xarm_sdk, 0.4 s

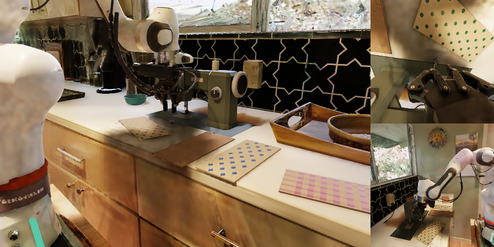R 540 184 55, 11 6 -99, -27 96 3, 37. Camera -74 -563 293, 65 70 -29, 73 -68 0
arm.set_servo_cartesian([539.6, 183.9, 55.0, 178.3, 6.9, -164.6])
arm.set_gripper_position(352)

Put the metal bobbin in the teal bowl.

arm.set_servo_cartesian([541.1, 178.2, 53.9, 179.7, 5.3, -165.9])
arm.set_gripper_position(350)
